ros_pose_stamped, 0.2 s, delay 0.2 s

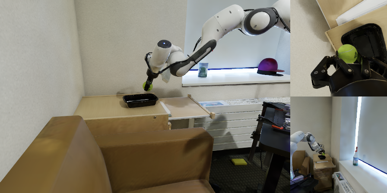R 841 184 109, 51 -28 -81, -25 85 -46, 65. Camera 183 1073 424, 57 -75 -33, -80 -61 0
pose: {position: {x: 0.8406, y: 0.1840, z: 0.1094}, orientation: {x: -0.187, y: 0.933, z: -0.200, w: 0.235}}
gripper: {position: 0.0650}

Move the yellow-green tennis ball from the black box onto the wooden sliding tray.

pose: {position: {x: 0.8045, y: 0.1525, z: 0.1142}, orientation: {x: -0.181, y: 0.946, z: -0.172, w: 0.205}}
gripper: {position: 0.0251}
